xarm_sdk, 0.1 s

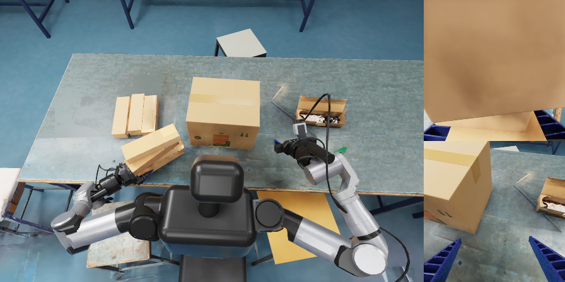R 338 -323 263, 77 20 -61, 25 -97 -1, 103. L 272 324 63, 60 -79 -7, -80 -61 0, 74. Camera -138 -25 1143, 46 3 -89, 4 -100 -1
right.set_servo_cartesian([338.2, -322.7, 263.4, -179.3, -52.3, 13.9])
right.set_gripper_position(850)
left.set_servo_cartesian([272.1, 323.8, 62.9, -179.5, -86.0, -53.2])
left.set_gripper_position(606)

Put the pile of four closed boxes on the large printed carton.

left.set_servo_cartesian([272.2, 324.3, 63.2, -179.3, -86.2, -53.4])
left.set_gripper_position(273)
